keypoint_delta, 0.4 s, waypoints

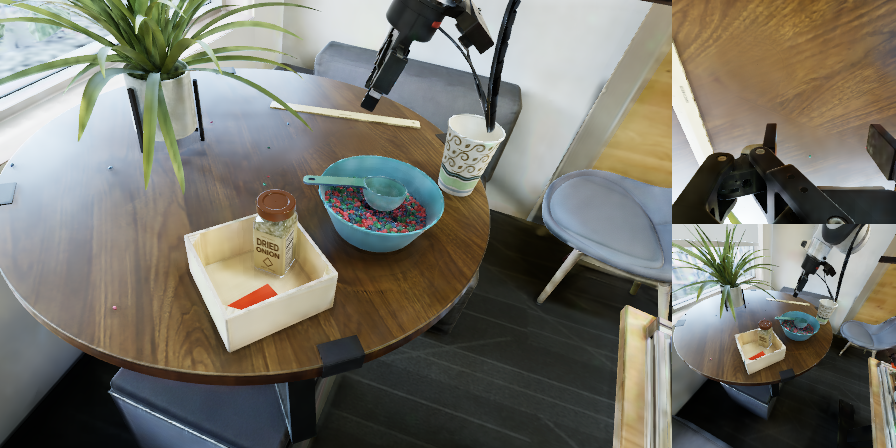R 88 299 644, -31 95 4, -14 0 -99, 68. Camera 419, 7 67 74, 99 -11 0

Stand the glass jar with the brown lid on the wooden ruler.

R427454344518504494513504504
